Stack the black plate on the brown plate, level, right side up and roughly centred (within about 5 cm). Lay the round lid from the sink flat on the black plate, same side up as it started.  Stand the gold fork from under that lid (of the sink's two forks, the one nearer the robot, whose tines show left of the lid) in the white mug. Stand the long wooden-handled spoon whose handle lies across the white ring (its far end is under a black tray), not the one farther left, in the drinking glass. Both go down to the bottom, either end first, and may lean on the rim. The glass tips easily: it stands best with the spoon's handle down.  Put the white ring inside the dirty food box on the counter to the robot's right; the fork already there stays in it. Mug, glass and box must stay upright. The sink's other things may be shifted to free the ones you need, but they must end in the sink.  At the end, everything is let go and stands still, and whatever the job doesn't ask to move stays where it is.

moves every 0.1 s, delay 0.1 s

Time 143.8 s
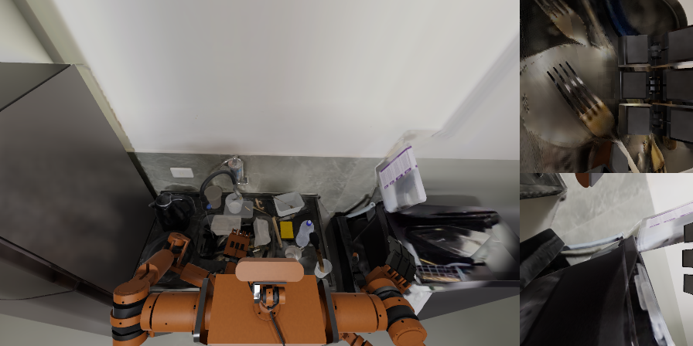C547 R628735342501561579400502499114e637747230 L482811374493598481440512580021e400743338

L503501501
L502501501500500500490
L501501500500500500490
hold
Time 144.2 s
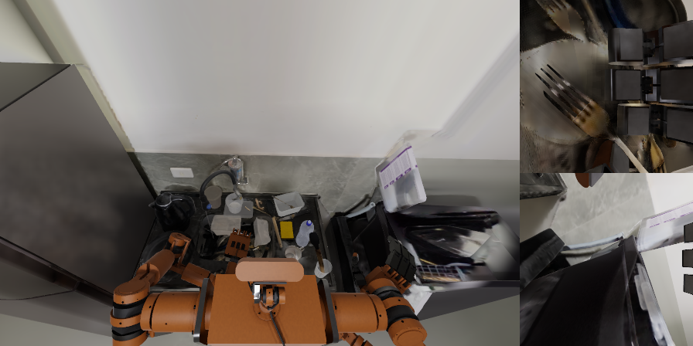C547 R628735342501561579400502499114e637747230 L483811375493598481441512580010e401744338

L500501500
L500501500
L500501500
hold
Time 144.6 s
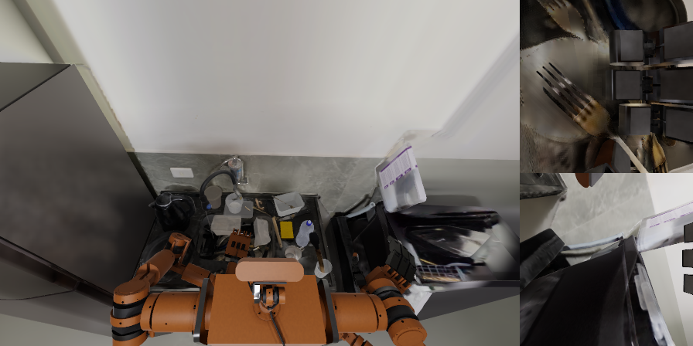C547 R628735342501561579400502499114e637747230 L483812375494598481440512579008e401744338

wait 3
L500499500
L500497500
L499494500
L499491501
L500491501
L500491501
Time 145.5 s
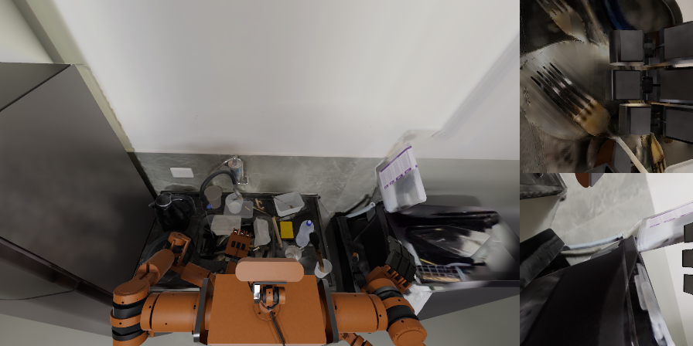C547 R628735342501561579400502499114e637747230 L483809374493598480441512580008e401743339

L500492501
L500494501
L500497501
hold
